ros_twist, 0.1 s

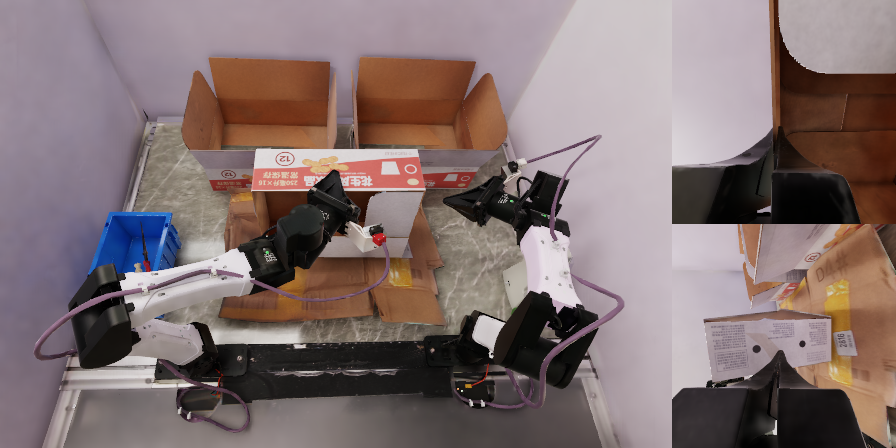R 286 -262 225, 68 66 -32, -12 -33 -94, 0. L 271 -3 329, 82 -57 -5, -6 1 -100, 3. Camera -191 45 943, 50 -6 -86, -5 -100 4

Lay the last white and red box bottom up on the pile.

right_twist: {linear: {x: 0.000, y: 0.000, z: 0.000}, angular: {x: 0.00, y: 0.00, z: 0.00}}
right_gripper: {position: 0.000}
left_twist: {linear: {x: -0.001, y: 0.001, z: 0.007}, angular: {x: 0.00, y: 0.00, z: 0.00}}
left_gripper: {position: 0.000}
